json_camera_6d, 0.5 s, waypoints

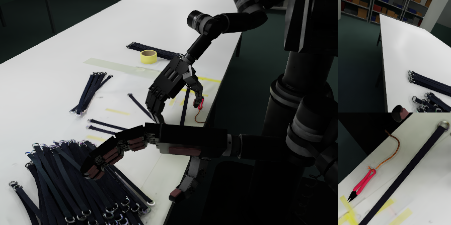R 69 -19 1132, 23 94 -25, -58 33 74, 104, tips -36 85 166, 35 195 214, 32 217 187, 29 241 160. L -19 176 618, -53 56 63, 75 -3 66, 122, tips -34 -91 164, 69 -223 214, 66 -250 188, 62 -267 155. Camera 704, 0 -82 -57
{"right": {"position": [0.069, -0.019, 1.132], "rotation": [-0.780, 0.026, -0.625, -0.582, 0.334, 0.741], "gripper": 0.104, "thumb": [-0.036, 0.085, 0.166], "index": [0.035, 0.195, 0.214], "middle": [0.032, 0.217, 0.187], "ring": [0.029, 0.241, 0.160]}, "left": {"position": [-0.019, 0.176, 0.618], "rotation": [-0.396, -0.826, 0.402, 0.747, -0.035, 0.664], "gripper": 0.122, "thumb": [-0.034, -0.091, 0.164], "index": [0.069, -0.223, 0.214], "middle": [0.066, -0.250, 0.188], "ring": [0.062, -0.267, 0.155]}}

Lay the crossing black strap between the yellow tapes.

{"right": {"position": [0.054, -0.027, 1.144], "rotation": [-0.588, 0.148, -0.795, -0.677, 0.447, 0.584], "gripper": 0.104, "thumb": [-0.036, 0.085, 0.166], "index": [0.035, 0.195, 0.215], "middle": [0.032, 0.218, 0.187], "ring": [0.029, 0.241, 0.160]}, "left": {"position": [-0.019, 0.176, 0.618], "rotation": [-0.396, -0.826, 0.402, 0.747, -0.035, 0.664], "gripper": 0.122, "thumb": [-0.034, -0.091, 0.164], "index": [0.069, -0.223, 0.214], "middle": [0.065, -0.250, 0.188], "ring": [0.061, -0.267, 0.155]}}
